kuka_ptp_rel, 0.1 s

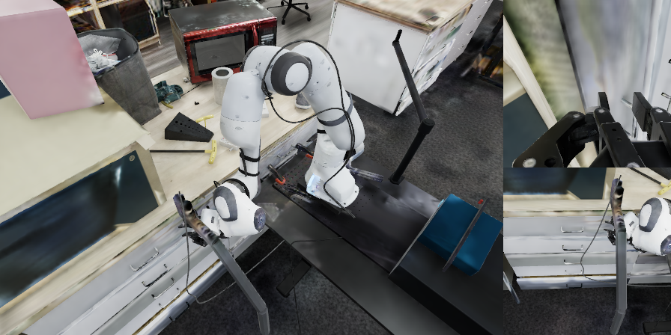R joints 50 35 30 -130 -121 123 88, 551 -215 -47, 40 -72 -57, 17 67 -73, 30. Camera 760 334 921, -47 -46 -76, -70 71 0

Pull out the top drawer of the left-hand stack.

PTP_REL {A1 1.91, A2 3.17, A3 -1.71, A4 3.50, A5 -4.60, A6 -0.82, A7 -1.10}
GRIP(30.0)
